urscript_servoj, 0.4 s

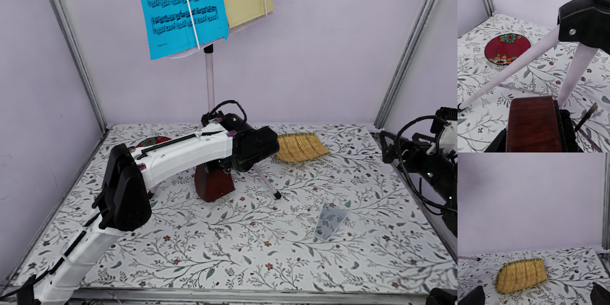R joints -5 50 25 26 -15 12, 335 -379 272, 98 18 1, 18 -96 -19, 91. L joints -55 143 140 -86 -58 -86, 393 83 169, 72 47 -51, 53 -85 -2, 46. Camera -177 10 653, 76 3 -65, 3 -100 -1
servoj([-0.0826, 0.8724, 0.4338, 0.4526, -0.2635, 0.2048]) # right
rq_move(0) # right
servoj([-0.9680, 2.4906, 2.4509, -1.4947, -1.0165, -1.4972]) # left
rq_move(127) # left

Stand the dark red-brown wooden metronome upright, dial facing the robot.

servoj([-0.9676, 2.4808, 2.4044, -1.4628, -1.0401, -1.4946]) # left
rq_move(139) # left
